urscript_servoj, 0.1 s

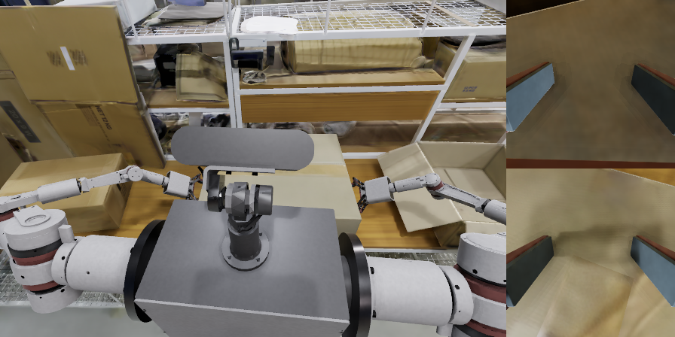R joints -36 28 9 -88 132 43 69, 566 -298 145, 20 76 -62, -93 -5 -36, 75. L joints 25 31 -4 -108 -103 32 -115, 542 233 151, 25 -74 -62, 94 5 33, 75. Torso joints 631. Base. Head 0 47. Camera -130 -41 981, 71 10 -70, 10 -99 -3
servoj([-0.6247, 0.4934, 0.1607, -1.5307, 2.2987, 0.7500, 1.2101]) # right
rq_move(9) # right
servoj([0.4330, 0.5458, -0.0701, -1.8886, -1.8032, 0.5516, -2.0085]) # left
rq_move(11) # left
set_torso([0.631])
set_base([0.000, 0.000, 0.0000])
set_head([0.0003, 0.8179])

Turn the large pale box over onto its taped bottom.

servoj([-0.6184, 0.4953, 0.1660, -1.5249, 2.3117, 0.7655, 1.2183]) # right
rq_move(21) # right
servoj([0.4242, 0.5448, -0.0751, -1.8923, -1.8044, 0.5568, -2.0141]) # left
rq_move(20) # left
set_base([0.000, 0.000, -0.0001])
set_head([0.0002, 0.8167])
